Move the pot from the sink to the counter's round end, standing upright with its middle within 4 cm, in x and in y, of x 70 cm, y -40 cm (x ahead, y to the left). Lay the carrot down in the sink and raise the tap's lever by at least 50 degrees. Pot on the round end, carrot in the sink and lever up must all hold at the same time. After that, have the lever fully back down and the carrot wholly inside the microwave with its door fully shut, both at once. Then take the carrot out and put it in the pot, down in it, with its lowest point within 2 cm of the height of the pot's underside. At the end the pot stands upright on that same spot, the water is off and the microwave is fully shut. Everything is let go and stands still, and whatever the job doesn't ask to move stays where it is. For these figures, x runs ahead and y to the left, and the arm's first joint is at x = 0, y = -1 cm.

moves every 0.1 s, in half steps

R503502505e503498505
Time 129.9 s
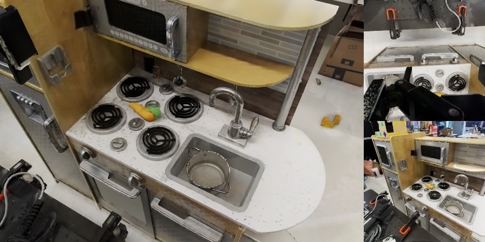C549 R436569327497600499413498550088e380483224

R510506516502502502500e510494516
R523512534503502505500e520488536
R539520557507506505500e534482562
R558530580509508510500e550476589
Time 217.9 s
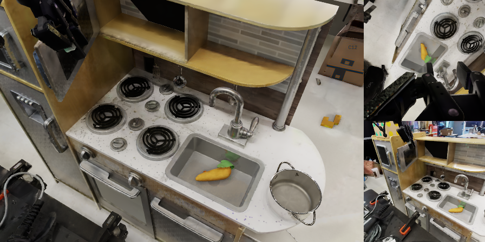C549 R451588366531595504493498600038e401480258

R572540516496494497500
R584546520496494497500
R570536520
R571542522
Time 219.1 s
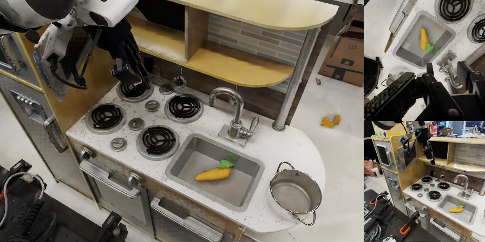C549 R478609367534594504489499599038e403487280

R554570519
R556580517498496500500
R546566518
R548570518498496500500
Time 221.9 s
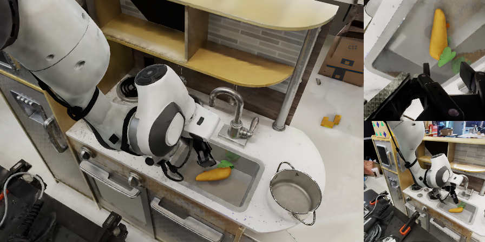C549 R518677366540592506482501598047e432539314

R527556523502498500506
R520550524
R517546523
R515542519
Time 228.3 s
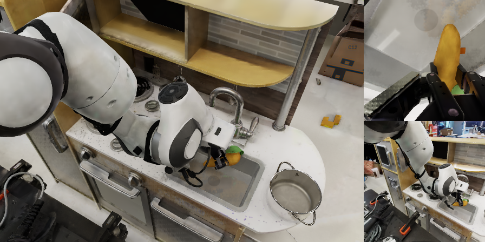C549 R529689372541591511479498598029e439556313

R470460473495500503490
R470480475495500503490
R473486477
R478484484
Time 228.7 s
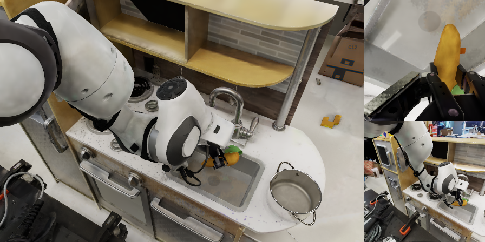C549 R528687371540591510479499598028e438552313

R480482487
R484488485
R489498482
R497506483
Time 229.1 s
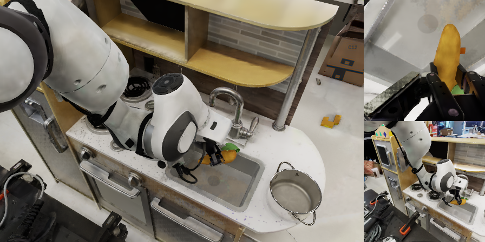C549 R525684370539592509479499598028e437549313

R502508488
R505506495
R508504501
R507502505
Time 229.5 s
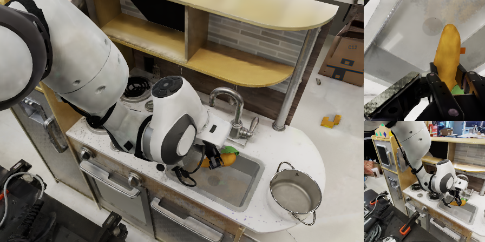C549 R525685368539592509479500598028e437548313

R505502505
R505502505
R505504505
R505504505
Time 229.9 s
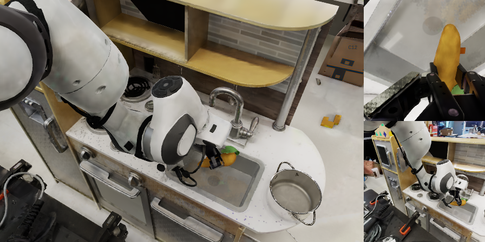C549 R525684368539592509479500598028e437548313

R505504505
R503504505
R504506503
R502506500
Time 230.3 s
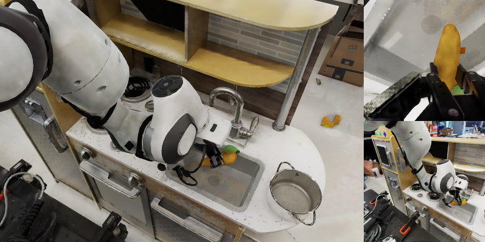C549 R525684369540591509478500598028e437549313

R502504500
hold
hold
hold
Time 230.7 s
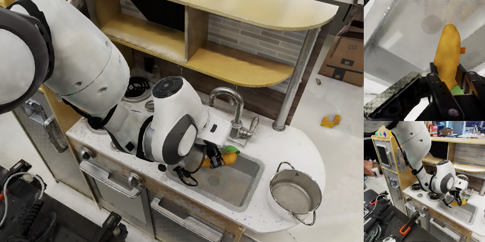C549 R525685369540591509478500598028e437549313

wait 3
R484468501500492498490
R469438505503482496490
R446396507503468492490
R426362504504460490490
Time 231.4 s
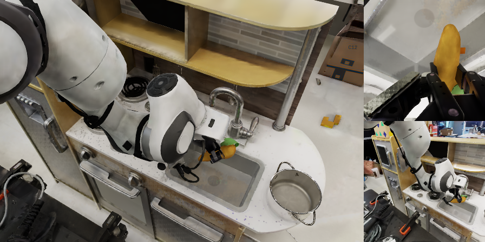C549 R524679373542589515470498595028e436544313

R409342499502454490490
R421376487499466496490
R416376482499464496490
R410374491499460494490
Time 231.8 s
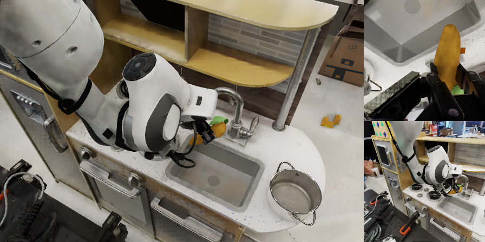C549 R516660376543586525453498588028e431529310

R400364504502452490490
R394366515500448488490
R391372523498446486490
R389384533499446484490
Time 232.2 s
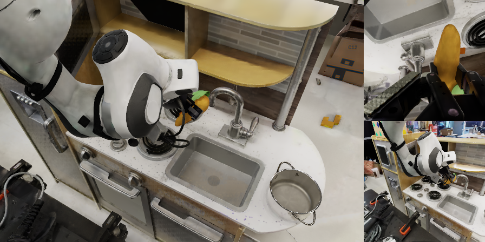C549 R504643382542583537433500574028e425516306

R392394541499444482490
R393402549499444480490
R396406556499444480490
R408418554499450480490
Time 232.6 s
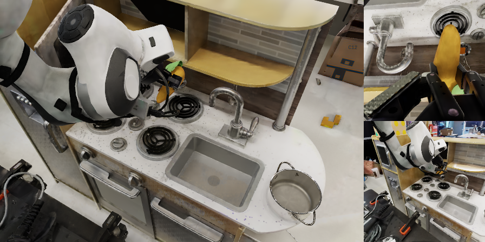C549 R489630393538579549416507554028e418508303

R421426552499454482490
R434438542501458484490
R447448550501458484490
R455454562503456482490
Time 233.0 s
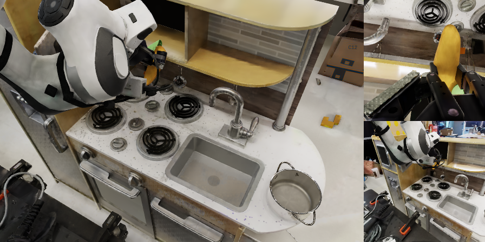C549 R480622402533576556408514536028e416505301

R468462560503462484490
R479468569505460483490
R487476581508458479490
R494486574507464481490
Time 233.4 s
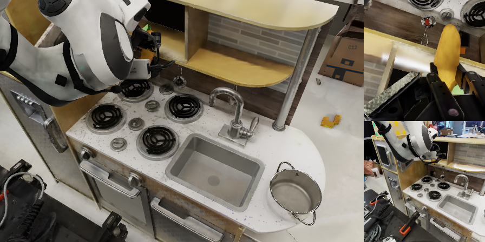C549 R476617411528573563404521519028e419506301

R501496583509464481490
R503504594509460481490
R505504592509462483490
R514506598511462484490
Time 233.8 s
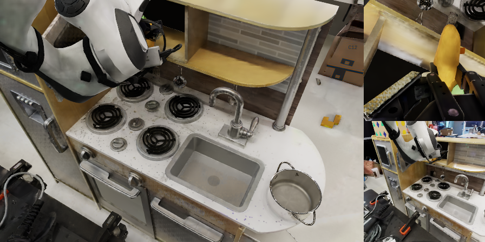C549 R474618422522569569404527503028e426513303

R519506596511464482490
R521506593511466482490
R518502574509476485490e576574492
R518504566508484489490
